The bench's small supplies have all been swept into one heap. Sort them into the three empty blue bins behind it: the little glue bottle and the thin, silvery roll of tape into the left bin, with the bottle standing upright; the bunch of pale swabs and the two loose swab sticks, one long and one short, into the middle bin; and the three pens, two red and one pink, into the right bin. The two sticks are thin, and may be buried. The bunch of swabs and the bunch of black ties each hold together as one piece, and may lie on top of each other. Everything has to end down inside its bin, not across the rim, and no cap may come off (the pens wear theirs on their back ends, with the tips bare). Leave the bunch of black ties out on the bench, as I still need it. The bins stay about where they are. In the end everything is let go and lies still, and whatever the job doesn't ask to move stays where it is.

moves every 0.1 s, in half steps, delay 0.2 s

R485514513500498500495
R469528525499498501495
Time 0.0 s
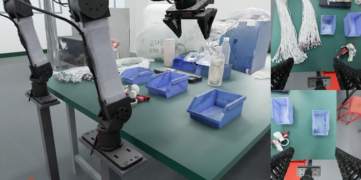C519 R542513414534590529566499425094 L442511529537588530564499423094

R452538537499498501490
R446532542500500497490
R448530544503502495490
R466518530505506493490
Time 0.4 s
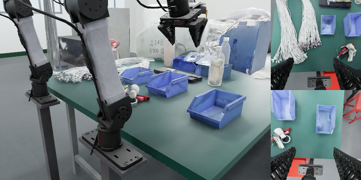C519 R535521420528592528571500429082 L442511529537588530564499423094

R468522531505508493490
R467524535505508493490
R453534544504506496490
R468522533504508496490
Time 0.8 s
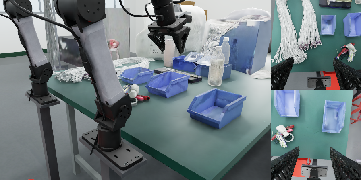C519 R528527425527592527572499430069 L442511529537588530564499423094

R470522532506508495490
R468524536506508495490
R455534543504504496494
R468522533504508496500
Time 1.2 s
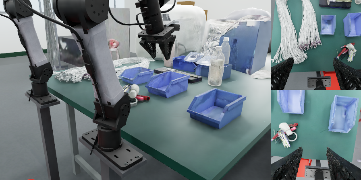C519 R520533431526593527573499432054 L442511529537588530564499423094

R469524535504508496500
R468530539504508496500
R456544547
R469538538501506499500
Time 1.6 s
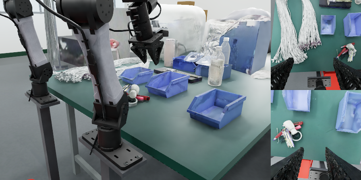C519 R511539438525593528575500434051 L442511529537588530564499423094

R469538541501508499500
R466538543501508499500
R453546550501504499500
R465538539
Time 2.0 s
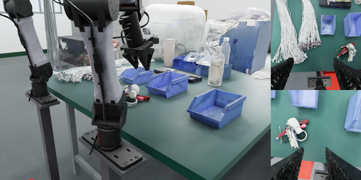C519 R505545443524593527576500434051 L442511529537588530564499423094

R468536539501506499500
R465538542503506497500
R456546547501504499500
R464540537
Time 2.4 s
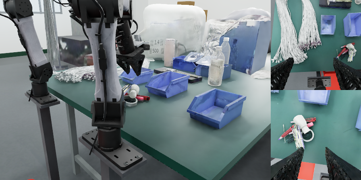C519 R497552449522594527577500436051 L442511529537588530564499423094

R474532534501506499500
R478528530500506497500
R478526527
R480522523500504497500
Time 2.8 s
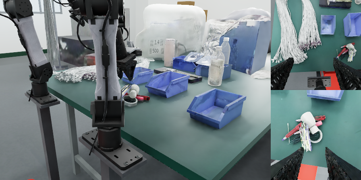C519 R490559455521594526577501437051 L442511529537588530564499423094

R484512522
R489508521
R492508518
R493508517502502496500
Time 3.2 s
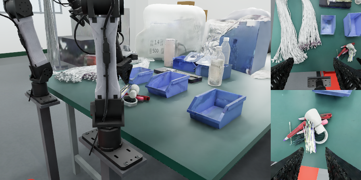C519 R486563458520594526577501437051 L442511529537588530564499423094

R493506517
R492506518
R493504514
R498500513
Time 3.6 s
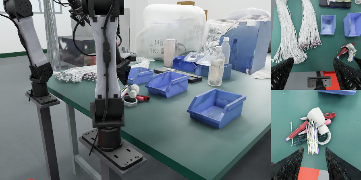C519 R484564459520594526578501437051 L442511529537588530564499423094

R502496511
R504494510
R504496507
R502494509
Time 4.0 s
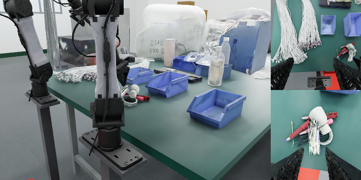C519 R483565460520594526578501437051 L442511529537588530564499423094

R502494509
R501492507
R501492504
R501496501
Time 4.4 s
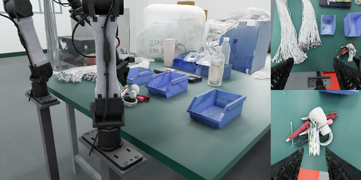C519 R484565461522594526577500436051 L442511529537588530564499423094

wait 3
R500516500
R501532501499498501500
R502550506
R504560502
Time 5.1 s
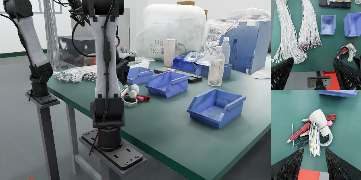C519 R484565462522594527577500436051 L442511529537588530564499423094

R504564496494498502500
R504556496
R503540495
R502536493
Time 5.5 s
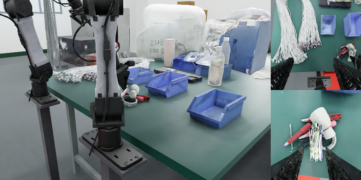C519 R484571463523594527577500436051 L442511529537588530564499423094

R502536490
R504540489496496504500
R504544486494496502500
R505542488494496502500
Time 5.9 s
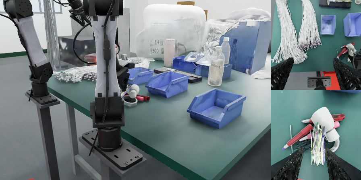C519 R484573465523593528577501436051 L442511529537588530564499423094

R505540488494496502500
R505534488494498502500
R505528485494498502500
R505526485494498502500
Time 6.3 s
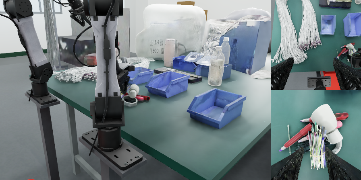C519 R484576465523593528577500436051 L442511529537588530564499423094

R505524482494498502500
R505524482494498502500
R507524481493498504500
R504520483494498502500
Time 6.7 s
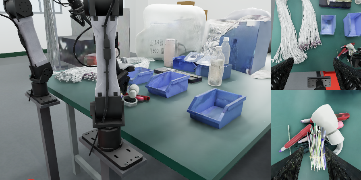C519 R484576465523593528577501436051 L442511529537588530564499423094

R501512492
R496506496
R497502500
hold
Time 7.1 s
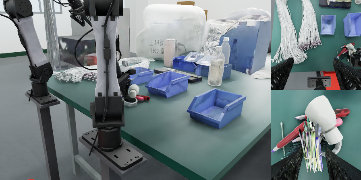C519 R485579463522594526578499437051 L442511529537588530564499423094

hold
hold
R500500500500500500495
R500500500500500500495
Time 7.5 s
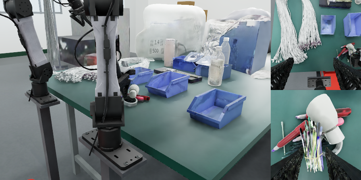C519 R484579463521594526578500437051 L442511529537588530564499423094

R500500500500500500490
R500500500500500500490
R500500500500500500490
R500500500500500500490
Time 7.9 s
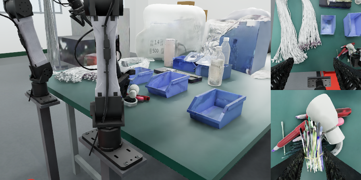C519 R484579463521594526578500437038 L442511529537588530564499423094

R500500500500500500490
R500500500500500500490
R500500500500500500495
R500500500500500500495
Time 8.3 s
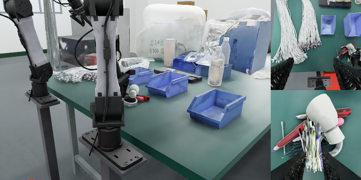C519 R484579463521594526578500437035 L442511529537588530564499423094

R500486500500500500495
R501472499500500500505
R501444499
R501416501
R501388504
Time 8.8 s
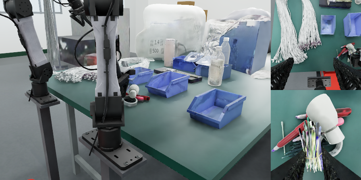C519 R484579463521594526578500437035 L442511529537588530564499423094

R500376500
R501404492
R501438483
R503466479
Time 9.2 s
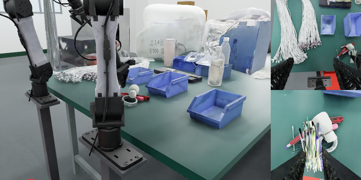C519 R484566466521594528578502437035 L442511529537588530564499423094

R502470485
R502468490
R501468499
R501474501
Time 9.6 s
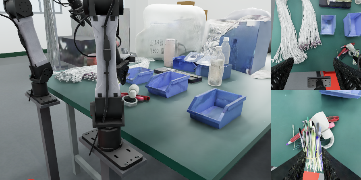C519 R484565463521595524578499437035 L442511529537588530564499423094

R501486501
hold
hold
hold
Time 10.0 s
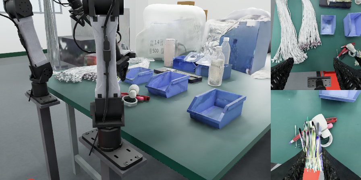C519 R484561463521594527578501437035 L442511529537588530564499423094

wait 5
R520496517501502501500
R539490529501502504500
R558486545504504507500
R561496551501500510500
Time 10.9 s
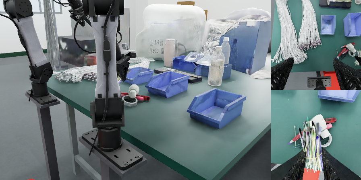C519 R488559465521594528577502436035 L442511529537588530564499423094

R558506550496498511500
R537514536494494511500
R536512538495494512500
R539512541496494514500
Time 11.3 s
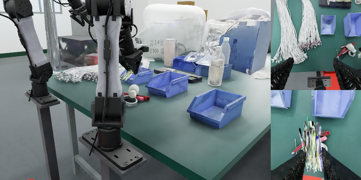C519 R499556472520593530574506433035 L442511529537588530564499423094

R552510550496496514500
R540514539496496511500
R536516538495496512500
R537518539496494514500
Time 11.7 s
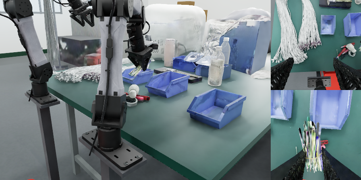C519 R510553480517593532573510432035 L442511529537588530564499423094

R551518551498496515500
R542522538496498514500
R539528538495496515500
R537530542495496518500
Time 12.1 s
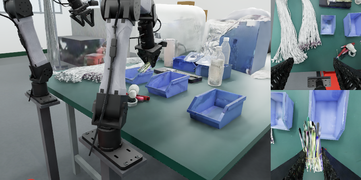C519 R520552487515593534571514431035 L442511529537588530564499423094

R548530551497496518500
R537534536496498517500
R532548530492498518500
R532558536492496518500
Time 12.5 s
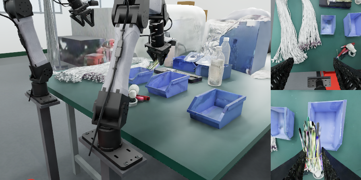C519 R528551494512593535570517431035 L442511529537588530564499423094

R540564545493496519500
R528592529487496519500
R509610510485498519500
R490614501482496519500
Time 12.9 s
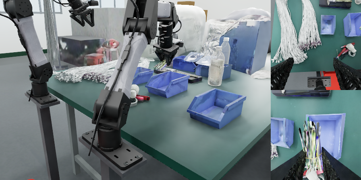C519 R538554501509593536569521431035 L442511529537588530564499423094

R483606502488496516500
R484602503489496515500
R486594505492496512500
R491584511495496510500
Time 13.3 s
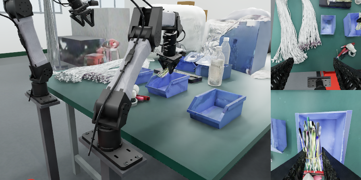C519 R539566500503595530568520429035 L442511529537588530564499423094

R491576511497496508500
R491574511497498508500
R491574508498498507500
R491574508498498507500
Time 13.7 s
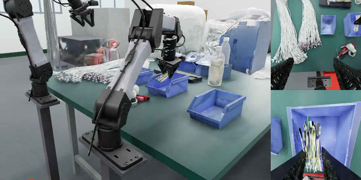C519 R539569501503596529568519429035 L442511529537588530564499423094

R490574506497498508500
R491562511500498506500
R492562512500498506500
R488562508498498507500
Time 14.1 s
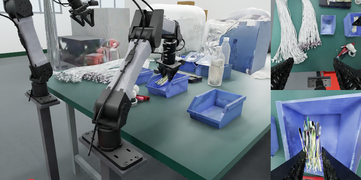C519 R539573501503596529568519429035 L442511529537588530564499423094

R490556506498498507500
R488556505497498508500
R488552505497498508500
R488552505497498508500
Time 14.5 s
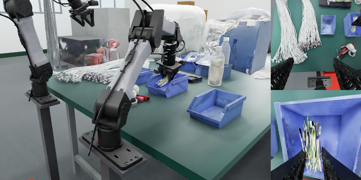C519 R539574501503596529568519429035 L442511529537588530564499423094

R488552505497498508500
R489548502497498505500
R490532501
R493512504
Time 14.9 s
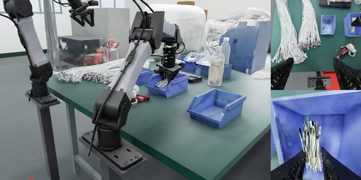C519 R539579501500596528568520429035 L442511529537588530564499423094

R497496508
R498494507
R500494506
R501496501
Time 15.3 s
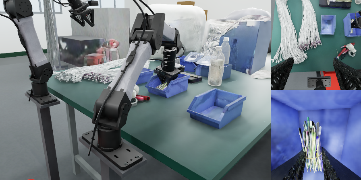C519 R538581501500596527568520429035 L442511529537588530564499423094

hold
hold
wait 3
R499498499499500501514 L506506492504506504495
R499498499499500501514 L512512487508512506495
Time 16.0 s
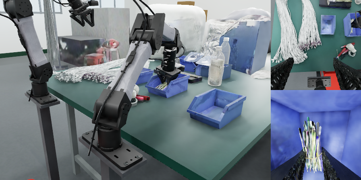C519 R538581502500596528568521429035 L442511529537588530564499423094

R499476499500500500509 L523524474515524514490
R499454499503500500500 L530528468525532516490
R499428490504502499500 L530520471530534516490
R498410480 L525512480532532515490
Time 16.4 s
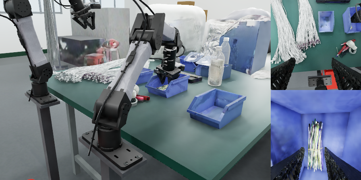C519 R539579503501596530568521430047 L446516524534590526555504417082

R499390474504504499500 L522506489532526512490
R504372462509508495500 L522510491529526512490
R511366443512512495500 L522512489528526513493
R516372427509514495500 L522510489528526513500
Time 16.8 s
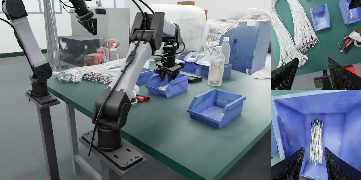C519 R538575501500596528568521430047 L450520519532590530541515410069

R523404411506520498500 L523510487528528513500
R522438401501522499500 L522512486528528513500
R518460396499524501500 L523512487528526513500
R524460407504524496500 L523512487526526514500
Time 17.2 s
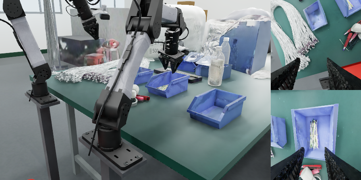C519 R540560489503595531563522426047 L455524514529590533523527406064

R531456414509524492500 L523512487525526513500
R532456416510524491500 L525516489525526516500
R535458416509524489500 L526522487523526517500
R534464414509524489500 L528524486524526519500
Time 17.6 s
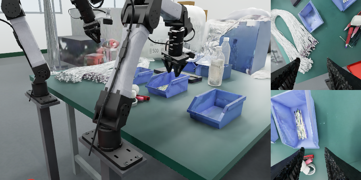C519 R542559476503596527556521420047 L458526510528589536509536407064

R532468413508524491500 L528526486523526520500
R531468411508524491500 L528526486523526520500
R531468411508524491500 L528524489523526520500
R528470411506524489500 L526524487523526520500
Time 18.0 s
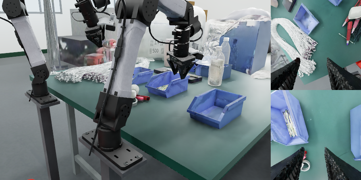C519 R545558462506596527547521414047 L462530505526588540491543410064

R527472410506524489500 L526526487521526521500
R527474410506522489500 L526526485521528521500
R528474408506522489500 L526528485521528521500
R527476407506520489500 L526526485521528521500
